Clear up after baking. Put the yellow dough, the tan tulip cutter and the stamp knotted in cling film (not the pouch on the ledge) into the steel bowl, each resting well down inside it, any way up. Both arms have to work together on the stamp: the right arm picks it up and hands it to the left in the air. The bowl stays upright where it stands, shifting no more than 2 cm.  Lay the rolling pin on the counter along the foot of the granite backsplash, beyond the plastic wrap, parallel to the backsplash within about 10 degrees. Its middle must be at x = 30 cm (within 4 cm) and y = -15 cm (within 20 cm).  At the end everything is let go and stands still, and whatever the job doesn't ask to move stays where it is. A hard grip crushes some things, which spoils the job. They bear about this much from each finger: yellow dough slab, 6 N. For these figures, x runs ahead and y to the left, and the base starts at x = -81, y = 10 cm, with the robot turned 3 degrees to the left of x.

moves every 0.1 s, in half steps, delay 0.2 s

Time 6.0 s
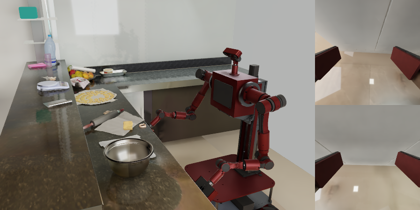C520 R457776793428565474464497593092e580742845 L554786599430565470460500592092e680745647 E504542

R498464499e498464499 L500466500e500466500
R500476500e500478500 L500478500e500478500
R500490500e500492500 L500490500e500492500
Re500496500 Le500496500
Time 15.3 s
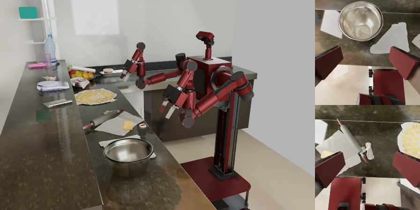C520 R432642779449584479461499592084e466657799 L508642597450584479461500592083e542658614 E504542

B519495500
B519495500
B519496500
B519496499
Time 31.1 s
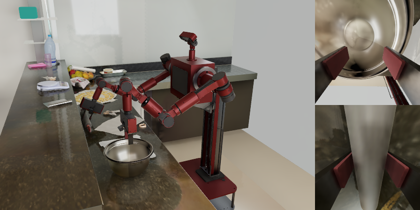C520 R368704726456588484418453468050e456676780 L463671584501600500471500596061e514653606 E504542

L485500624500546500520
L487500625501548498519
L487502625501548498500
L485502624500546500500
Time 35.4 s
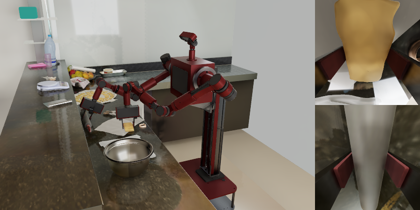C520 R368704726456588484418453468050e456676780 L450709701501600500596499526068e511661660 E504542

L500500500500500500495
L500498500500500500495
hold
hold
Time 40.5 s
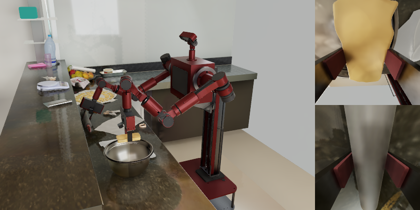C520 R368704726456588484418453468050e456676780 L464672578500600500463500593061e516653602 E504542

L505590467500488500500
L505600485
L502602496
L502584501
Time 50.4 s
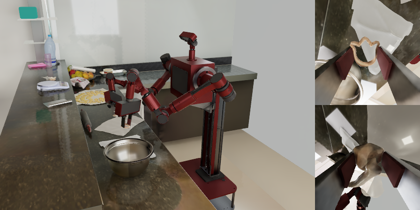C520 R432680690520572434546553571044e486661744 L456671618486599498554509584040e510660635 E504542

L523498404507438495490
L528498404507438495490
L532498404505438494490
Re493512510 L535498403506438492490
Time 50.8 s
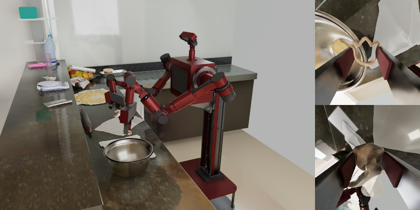C520 R434680688522571433547553571044e488661743 L461671597492600498508503600040e509657626 E504542

Re492514512 L535508412506444492490
L535518421504448493490
L527544442503462495490
L519566458504474496490
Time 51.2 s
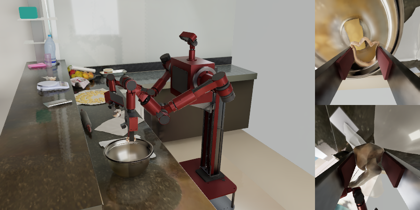C520 R433680688521570432548553570044e488662744 L468673579499600499465500594040e511655618 E504542

L511586479502486496490
L504594493
Re493512510 L503584499
Re492514512 L502566501
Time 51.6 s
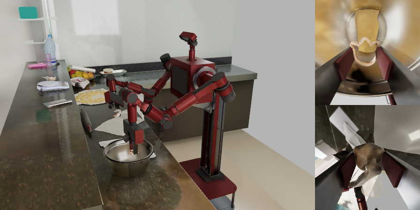C520 R433680688521571432547553570044e487662744 L471690572501600500454500589040e515661616 E504542

L501550503
L501538503
L502518501
L502504501
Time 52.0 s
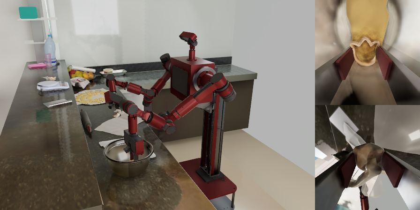C520 R433680688521571432547553570044e487663745 L471701572501600500454501589040e518668617 E504542

hold
hold
hold
hold
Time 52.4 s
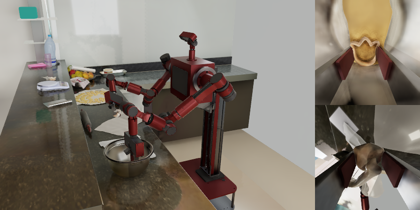C520 R433680688521571432547553570044e487664745 L471702572501600500454501589040e519670618 E504542

L500500500500500500516
L500500500500500500516
L500500500500500500510
hold
hold
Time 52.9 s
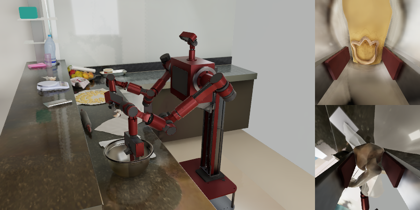C520 R433680688521571432547553570044e487664745 L471702572501600500454501589057e518669618 E504542

hold
L500492500
L500484500
L498462499
L498442499
R501500498 L499416502
R499500497 L498394504
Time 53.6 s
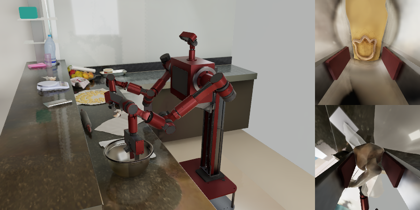C520 R433680688521571432547553570044e486664745 L471693573501600501454500589057e515663617 E504542

R498500490e492506507 L489400521504500506500
R496500485e489506508 L485412539508502511500
R495500479 L476438571513504515500
R494498472 L467462593517504520500
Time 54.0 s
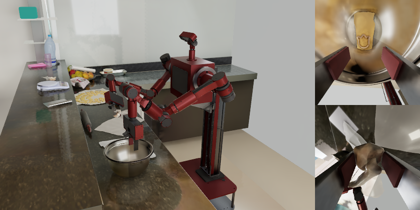C520 R433681685522571433548553570044e486664746 L469673579496600504454494589057e510654620 E504542

R491498469 L461478610521504521489
R491498469 L460486621523504521489
R491498469 L460488625526506520500
R492500467 L458488624526506520500e499504573
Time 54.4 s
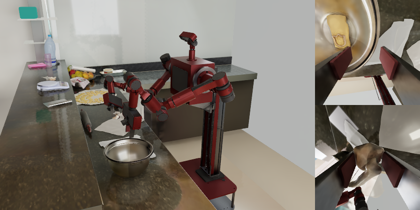C520 R431681679522570433548553570044e484663746 L460668603480596521459473587047e507651633 E504542

R496500482e488502505 L458490624527506518500e501504570
Re491508509 L461490623528508516500
L461488623528508512500
L461488623526508511500
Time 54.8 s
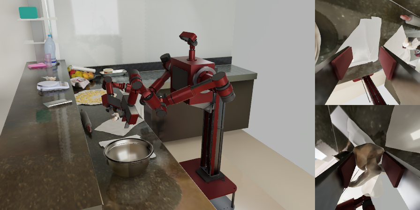C520 R430681676521571433547553570044e483662746 L452666627471588538467453582047e507651648 E504542

L461488622524508510500
L461490622524508505500
L465500610521506504500e513508545
L469508594516506504500e516516535
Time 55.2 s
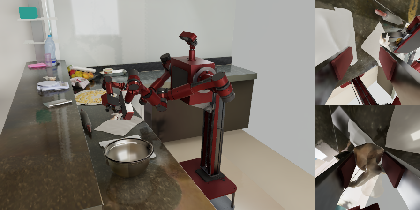C520 R430681676521571432547553570044e482662746 L443663656467575557475435572047e509650663 E504542

L475520572510504503500
Re494508508 L478528556506502501500
Re491508509 L481532542
L485530530
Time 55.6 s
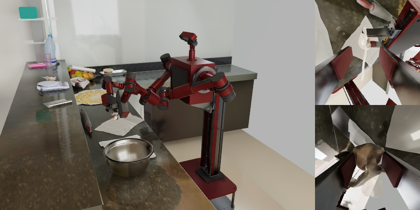C520 R430680675521570432547553570044e482662746 L437668670468570563478429567047e512652670 E504542

L488526523
L489524521e510522503
L494514513500500500460e506518496
L500504504500500500460
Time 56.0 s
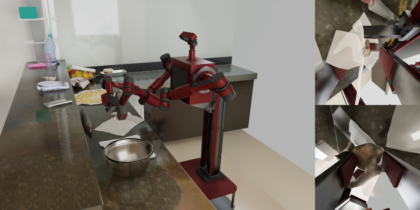C520 R430680675521571432547553570044e481663747 L435673676468570564478429567034e513654673 E504542

L501500498500500500479
L500500500500500500488
L500500500500500500489
L500500500500500500489
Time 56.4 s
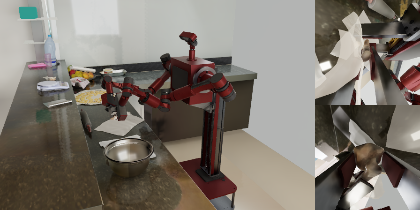C520 R430680676521571432547553570044e481663747 L435674676468570564478429567012e514655673 E504542

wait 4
R500498500500500500523
R501500498500500500523
R500500500500500500515
hold
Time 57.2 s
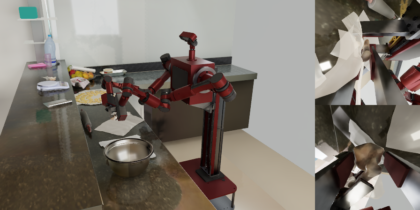C520 R430680675521571432547553570067e481663747 L435674676468570564478429567012e514655673 E504542

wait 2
R498496504
R498492508
R496482518 L501498498
R492474525 L502496496
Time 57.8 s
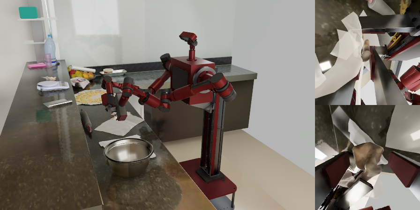C520 R430680676522571433547553571067e480663747 L435674676468570564478429567012e514655673 E504542

R487460536 L507486486498498499490
R484450546 L512476472
R479438559 L517468448497488492490e488496470
R478430567e448482523 L521464428496478487490e485492463
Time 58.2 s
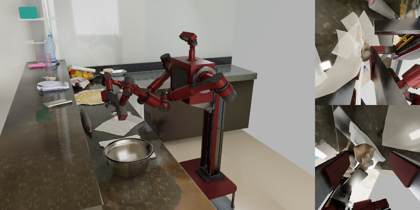C520 R428671686522571433547552571067e475661749 L437671672468571562475430567012e512654670 E504542

R487458540e465492521 L523466404491466482490
R494490513 L526470390489456477490
L525474383489452477490
L525476378491448478490
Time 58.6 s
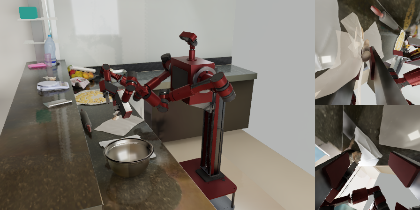C520 R424663693521571432548553570067e470658752 L441665654465579550451439562012e510652664 E504542

L527482375492444480490
L527486375490442484490e491500442
L526492377491442487490e496510442
Re490506511 L527498375492442489490
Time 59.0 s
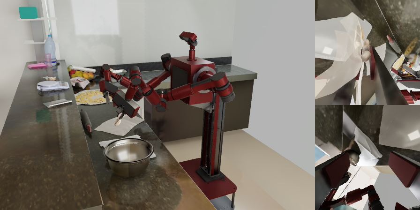C520 R424663693521571432548553570067e470659752 L446661627461588528421452538012e507649654 E504542

Re490508511 L527498375492442494490
L527498375492440498490
L529498376492440503490
L529498376493440505490
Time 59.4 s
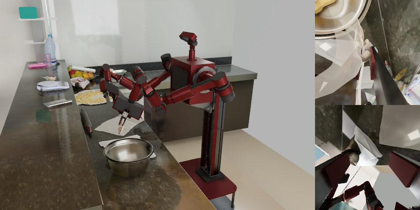C520 R425663693521571432548553570067e469659753 L453660597458591501409458496012e507652642 E504542

L524510389495446506490e512528454
L521522401496454507490e515534461
L514544427497468505490
L506560452497480505490
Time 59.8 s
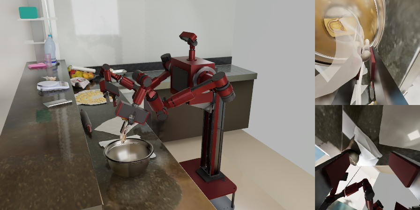C520 R425663693521571432547553570067e469659753 L457662575457589482418454466012e509657637 E504542

Re491506509 L499578475499490502490
Re490506511 L496588491
L496580498
L498568499
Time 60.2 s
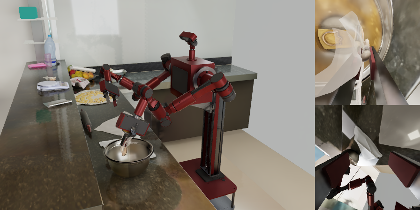C520 R425663693521571432548553570067e469660754 L457678568457587476423451459012e514666636 E504542

L498548499
L500536500
L500518500
L500506500
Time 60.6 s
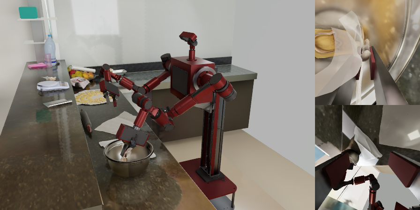C520 R425663693521571432547553570067e468660754 L457690567457587477423451459012e518673638 E504542

hold
hold
hold
L502500501500500500531
L500500500500500500531
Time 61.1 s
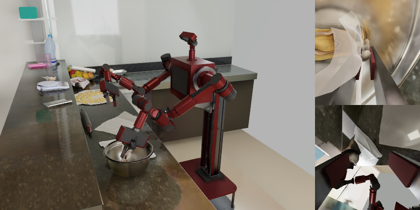C520 R425663693521571432547553570067e468660754 L457690568458588477423452459012e518674639 E504542

L500498500500500500514
hold
hold
hold
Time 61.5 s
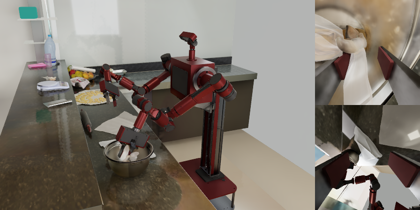C520 R425663693521571432547553570067e468660754 L457690568458587477423452459043e518674639 E504542

hold
L502498501
L505490503
L507482504
L511470505
L513460509
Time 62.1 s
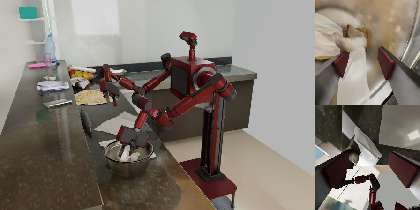C520 R425663693521571432547553570067e468660754 L458688568458588477423452458043e517672639 E504542

L513444509
L513430506
L507410504
L504394502
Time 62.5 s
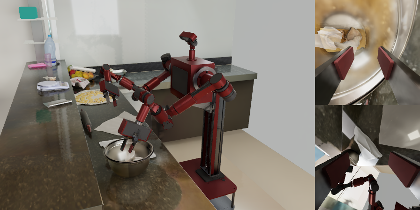C520 R425663693521571432547553570067e468660754 L461678570458588478423452458043e514667638 E504542

L500436500
L498484499
hold
hold
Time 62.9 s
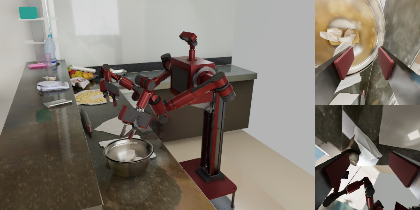C520 R425663693521571432547553570067e468660754 L460664571457587477423451459043e510659635 E504542

hold
hold
hold
hold
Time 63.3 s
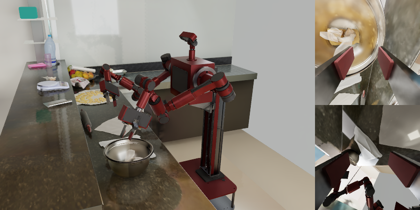C520 R425663693521571432547553570067e468660754 L460664571457587477423451459043e510659635 E504542

hold
hold
hold
hold
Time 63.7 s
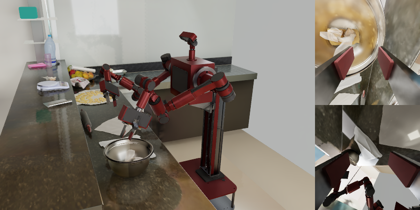C520 R425663693521571432547553570067e468660754 L460664571457587477423451459043e510659635 E504542

hold
hold
hold
hold
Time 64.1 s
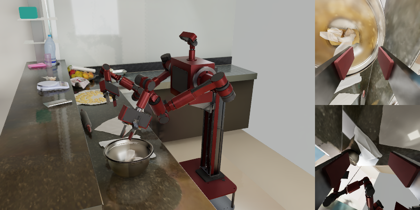C520 R425663693521571432547553570067e468660754 L460664571457587477423451459043e510659635 E504542

done
